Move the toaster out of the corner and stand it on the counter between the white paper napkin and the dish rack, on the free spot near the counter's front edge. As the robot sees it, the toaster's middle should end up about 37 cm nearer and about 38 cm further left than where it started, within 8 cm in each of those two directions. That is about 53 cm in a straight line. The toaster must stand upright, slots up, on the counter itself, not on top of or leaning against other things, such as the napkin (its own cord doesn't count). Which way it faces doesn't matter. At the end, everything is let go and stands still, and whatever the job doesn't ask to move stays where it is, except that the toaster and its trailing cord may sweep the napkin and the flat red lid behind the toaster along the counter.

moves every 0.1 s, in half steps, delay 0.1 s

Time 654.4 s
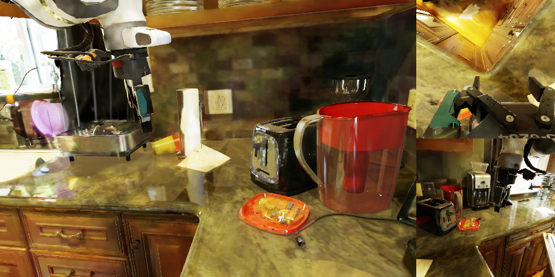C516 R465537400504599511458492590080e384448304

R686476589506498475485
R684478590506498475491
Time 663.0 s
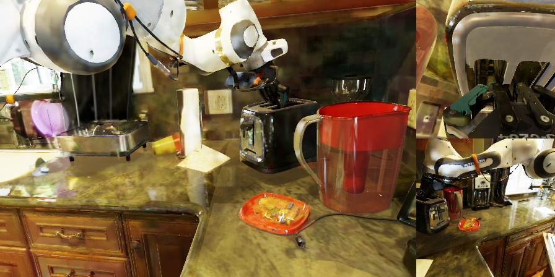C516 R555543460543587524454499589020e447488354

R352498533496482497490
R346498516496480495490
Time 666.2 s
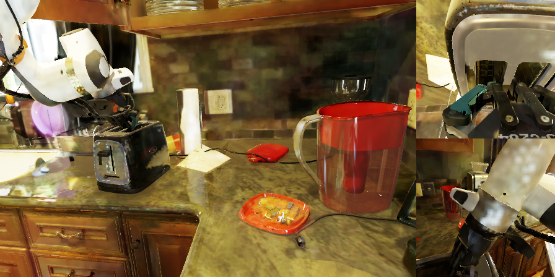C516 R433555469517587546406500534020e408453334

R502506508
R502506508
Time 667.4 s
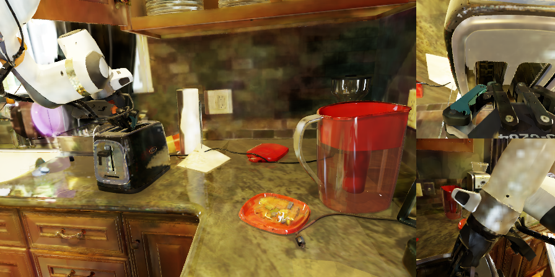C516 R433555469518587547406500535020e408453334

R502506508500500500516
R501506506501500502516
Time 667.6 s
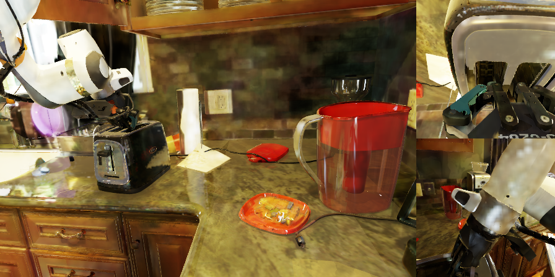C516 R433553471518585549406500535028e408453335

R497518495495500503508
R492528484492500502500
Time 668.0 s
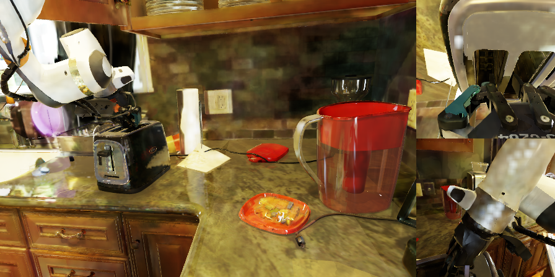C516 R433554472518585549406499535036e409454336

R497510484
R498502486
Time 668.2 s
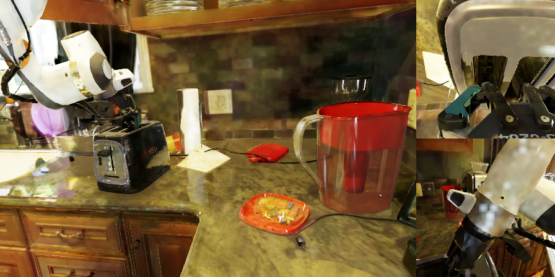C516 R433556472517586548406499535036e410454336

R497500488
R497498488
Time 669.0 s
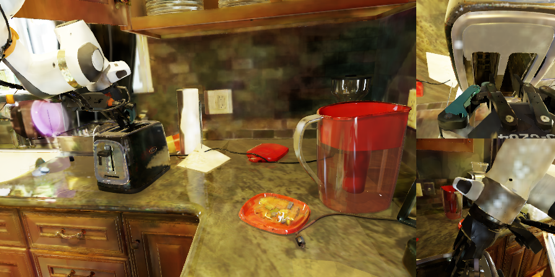C516 R430545467516587547407498536040e403450328

R484388424500498496540
R484402430500498496540
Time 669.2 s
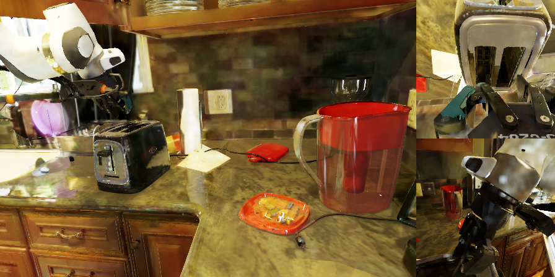C516 R429538463517587547406499535053e398449323

R489440450499498498531
R496470469500498500522
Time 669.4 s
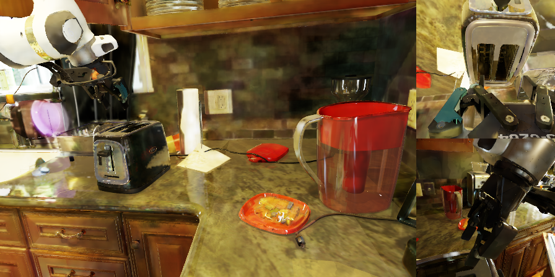C516 R427531459517587547406500535071e393448316

R503492483500498500513
R506504493
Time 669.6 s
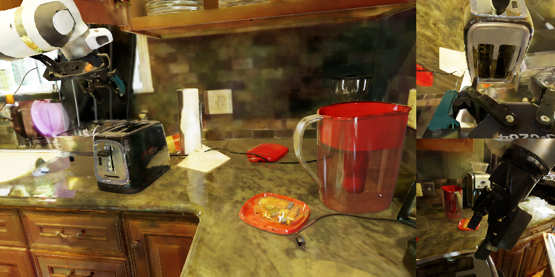C516 R426528456518587547406500535087e391447313

R505504497
R506502499
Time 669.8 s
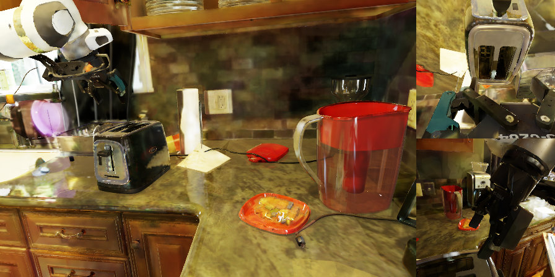C516 R427529455518587546406501535089e391447313

R505498502
R504498503
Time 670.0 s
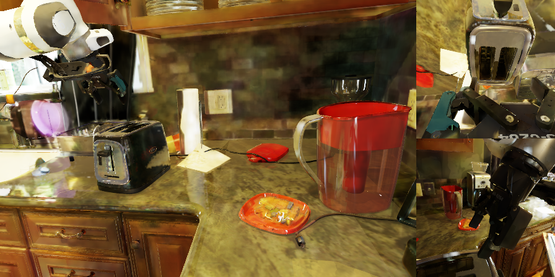C516 R427529455518587546406500535089e391447313

R499498503
R497498504
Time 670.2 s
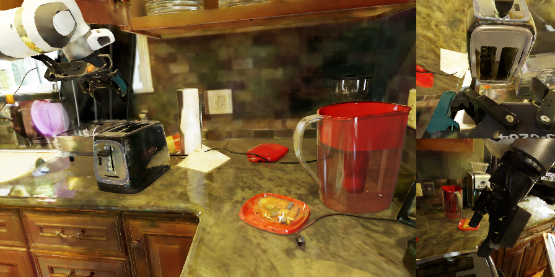C516 R427529455517587546406500535089e391447313

R497498504
hold
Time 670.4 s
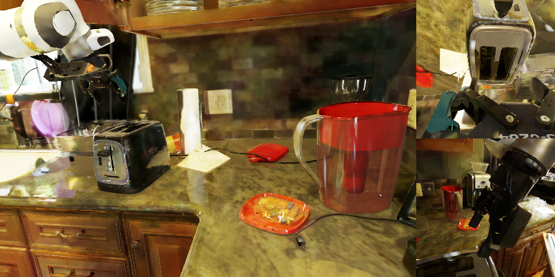C516 R427529455517587546406500534089e391447313

hold
hold
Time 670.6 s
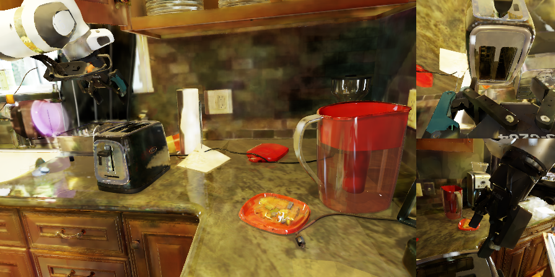C516 R427529455517587547406500534089e391447313

hold
hold
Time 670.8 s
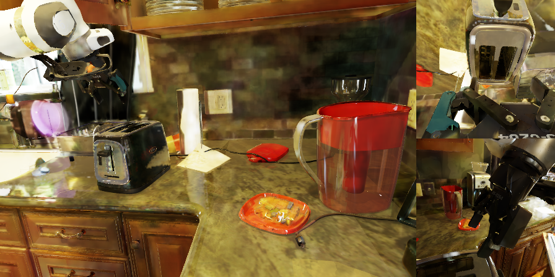C516 R427528455517587547406500534089e391447313

hold
hold
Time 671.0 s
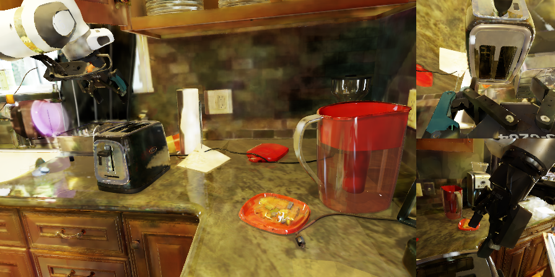C516 R427528455517587547406500534089e391447313

hold
hold
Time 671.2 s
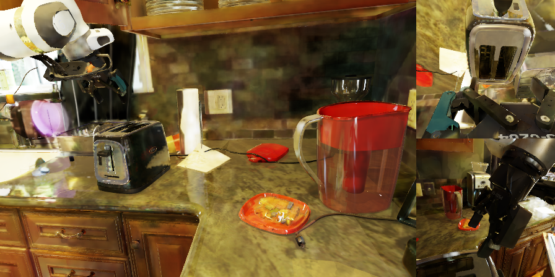C516 R427528455517587547406500534089e391447313

hold
hold
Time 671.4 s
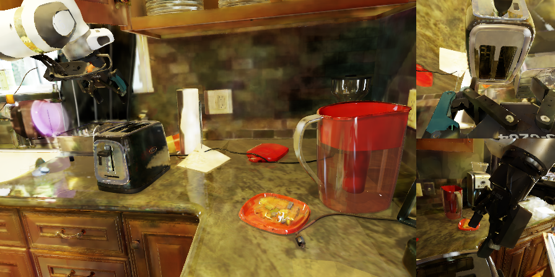C516 R427528455517587547406500534089e391447313

hold
hold
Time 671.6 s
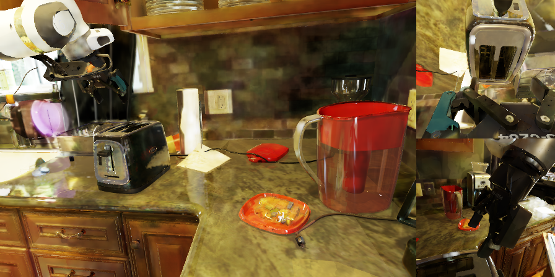C516 R427528455517587547406500534089e391447313

hold
hold
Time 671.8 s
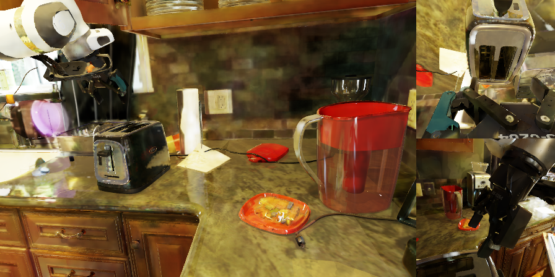C516 R427528455517587547406500534089e391447313

done
